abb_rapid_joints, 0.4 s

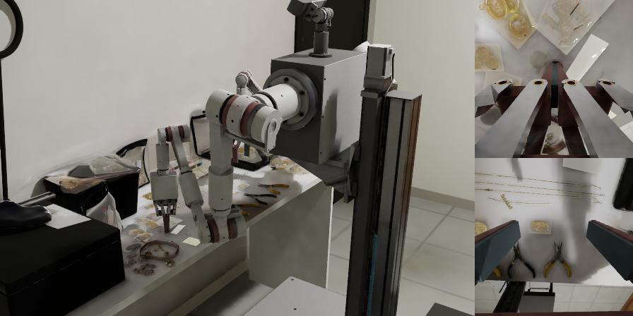R joints 138 -82 -106 -91 23 134 17, 453 -253 100, 1 0 -100, 7 -100 0, 76. L joints -99 -99 123 -115 3 128 12, 406 232 17, 0 0 -100, -69 -72 1, 0. Camera -754 1447 865, 55 -76 -34, -81 -58 0
T_ROB_R: MoveAbsJ [138.2,-82.4,-105.5,-91.1,23.4,134.5,17.5], vmax, fine, tool0;
T_ROB_R: g_MoveTo 76.3;
T_ROB_L: MoveAbsJ [-99.3,-99.4,123.0,-114.7,3.0,127.7,11.5], vmax, fine, tool0;
T_ROB_L: g_MoveTo 0.0;

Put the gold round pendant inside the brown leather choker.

T_ROB_R: MoveAbsJ [138.2,-82.5,-105.9,-90.8,23.2,134.6,17.4], vmax, fine, tool0;
T_ROB_R: g_MoveTo 78.2;
T_ROB_L: MoveAbsJ [-99.7,-98.5,123.6,-114.4,1.8,127.5,10.4], vmax, fine, tool0;
